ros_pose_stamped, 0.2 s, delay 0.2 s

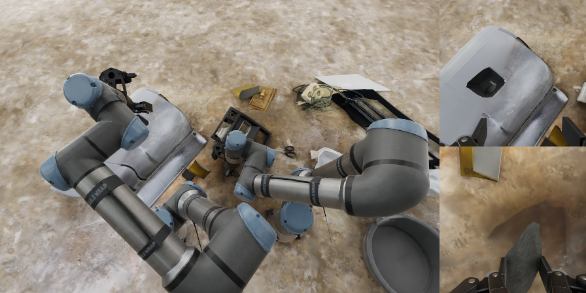R 262 -44 72, 0 0 -100, 85 -53 0, 42. L 370 316 438, 48 0 -87, 1 -100 1, 88. Camera -118 36 1047, 47 -3 -88, -6 -100 0
right_pose: {position: {x: 0.2620, y: -0.0443, z: 0.0716}, orientation: {x: -0.874, y: -0.485, z: 0.001, w: 0.000}}
right_gripper: {position: 0.0419}
left_pose: {position: {x: 0.3696, y: 0.3164, z: 0.4376}, orientation: {x: 0.968, y: 0.007, z: 0.250, w: 0.001}}
left_gripper: {position: 0.0876}

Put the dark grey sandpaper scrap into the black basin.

right_pose: {position: {x: 0.3192, y: -0.0955, z: 0.1345}, orientation: {x: -0.928, y: -0.371, z: 0.001, w: 0.001}}
right_gripper: {position: 0.0392}
